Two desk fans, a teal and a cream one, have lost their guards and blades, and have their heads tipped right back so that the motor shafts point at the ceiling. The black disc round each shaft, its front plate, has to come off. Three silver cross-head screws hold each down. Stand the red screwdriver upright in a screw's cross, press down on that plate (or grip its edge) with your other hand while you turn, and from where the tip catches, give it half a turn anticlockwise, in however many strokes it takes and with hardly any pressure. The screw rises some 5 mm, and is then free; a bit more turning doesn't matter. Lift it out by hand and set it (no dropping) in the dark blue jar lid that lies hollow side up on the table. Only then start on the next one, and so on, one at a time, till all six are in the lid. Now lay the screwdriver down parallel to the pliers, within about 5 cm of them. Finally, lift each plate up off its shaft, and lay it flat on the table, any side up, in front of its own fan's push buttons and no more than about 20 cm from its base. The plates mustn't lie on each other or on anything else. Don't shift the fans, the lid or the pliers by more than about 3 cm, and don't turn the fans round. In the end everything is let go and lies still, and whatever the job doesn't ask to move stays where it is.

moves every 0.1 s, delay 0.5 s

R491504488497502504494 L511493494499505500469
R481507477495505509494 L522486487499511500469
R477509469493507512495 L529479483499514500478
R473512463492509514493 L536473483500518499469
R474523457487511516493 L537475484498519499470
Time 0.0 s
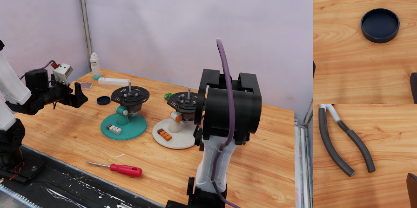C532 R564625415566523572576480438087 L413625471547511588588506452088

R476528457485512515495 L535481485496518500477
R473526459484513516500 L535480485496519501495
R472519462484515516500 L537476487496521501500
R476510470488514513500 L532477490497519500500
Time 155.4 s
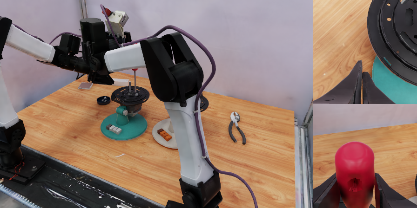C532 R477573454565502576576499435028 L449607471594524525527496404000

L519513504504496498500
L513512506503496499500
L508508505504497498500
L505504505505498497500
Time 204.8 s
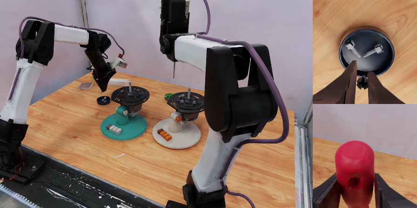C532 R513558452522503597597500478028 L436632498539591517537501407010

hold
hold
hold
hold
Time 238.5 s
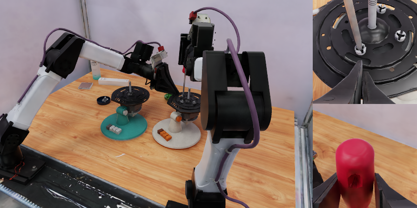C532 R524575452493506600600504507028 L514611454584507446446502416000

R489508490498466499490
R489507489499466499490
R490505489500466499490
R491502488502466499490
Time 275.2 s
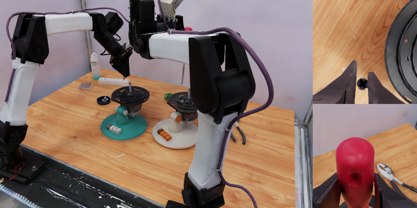C532 R520558440584502554554501416028 L462606485566574509512501401010

R500503499 L471530504495502508500
L473536503495501508500
L475537502495501508500
L477536502496501507500
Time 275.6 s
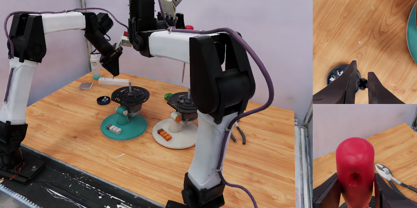C532 R520557439585502552552502415028 L451608490563577510512503401010

L484525504498501505500
L487520504499501504500
L490516504500501504500
L490517503499500504500
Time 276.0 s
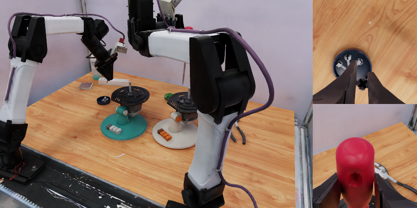C532 R520557439585503552552499415028 L444617493558581507512501401010

L489518502498500504500
L489517501498500503500
L489514501498500502500
L491512500
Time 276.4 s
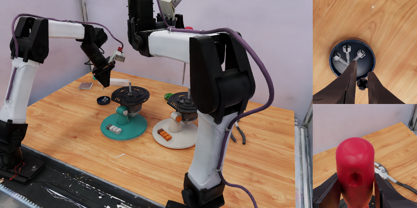C532 R520557439585503552552499415028 L440624494554584507511501401010

L492511501498500502500
L492512500498500503500
L492510499498500503500
L493507498
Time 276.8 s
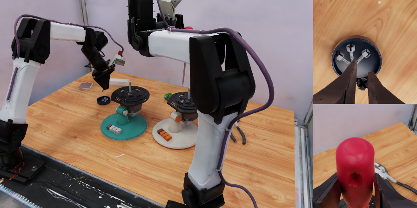C532 R520557439585503552552499415028 L439628495552585507512501401010

L494505497
L495504497
L495503496
L495503496
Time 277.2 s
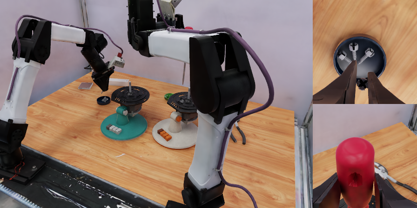C532 R520557439585503552552499415028 L438631496551586508512502401010

L496503496
L497503495
L498502495
L499501496
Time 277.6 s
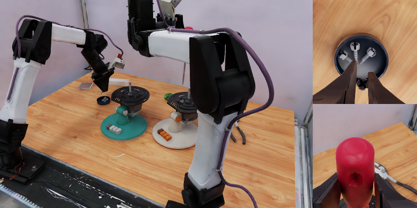C532 R520557439585503552552499415028 L437631497550586508512502401010

L500500497
hold
hold
hold
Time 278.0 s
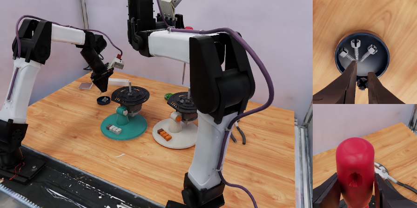C532 R520557439585503552552500415028 L436632496550586507512501401010

hold
R501509501 L500499499504505499500
R501519501 L499499497508509499500
R501527501 L499499496512513499500
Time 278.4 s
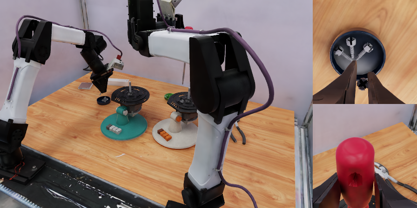C532 R520557439585503552552500415028 L436632496549587506512500401010

R502536500 L501489500517515498500
R502537500 L504476508523516496500
R502536500 L506471511526517495500
R502527500 L507476513522513495500
R502518500 L508482514516508496500
R502510499 L508488516512504497500
